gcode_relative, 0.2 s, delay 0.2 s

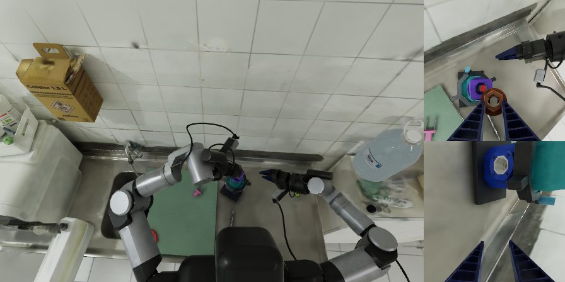R 454 -194 86, 36 72 -59, 30 51 81, 35. L 409 -48 299, 29 -53 -80, -58 -76 30, 23. Camera 58 50 1170, 48 0 -88, -2 -100 -1

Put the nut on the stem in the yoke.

T1 G91 G1 X0.0 Y0.0 Z0.0 A0.0 B0.0 C0.0 S34.9
T2 G91 G1 X3.3 Y-0.9 Z-0.2 A1.0 B-3.6 C-3.0 S0.0
